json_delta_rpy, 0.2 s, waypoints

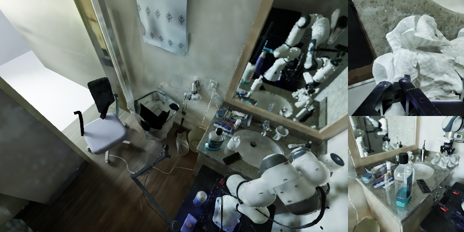R 343 -286 107, 0 3 -100, 95 -31 -1, 55. Camera -342 254 1229, 51 31 -80, 52 -86 0

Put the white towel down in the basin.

{"arm": {"position": {"x": 3.1, "y": 24.7, "z": 72.0}, "rotation": {"roll": -1.6, "pitch": 0.0, "yaw": -0.9}, "grip": 0.18}}
